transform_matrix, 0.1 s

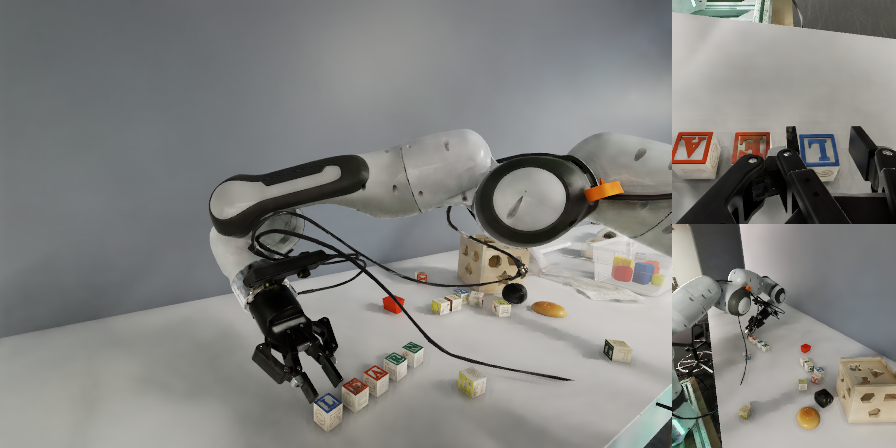R 463 320 53, -85 -1 -53, -2 100 0, 42. Camera 142 590 372, 73 -66 -19, -67 -74 1
matrix: -0.533 -0.017 -0.846 0.463 -0.010 1.000 -0.014 0.320 0.846 0.001 -0.534 0.053; gripper: 0.042

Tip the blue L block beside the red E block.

matrix: -0.618 -0.010 -0.786 0.471 -0.009 1.000 -0.005 0.321 0.786 0.004 -0.618 0.092
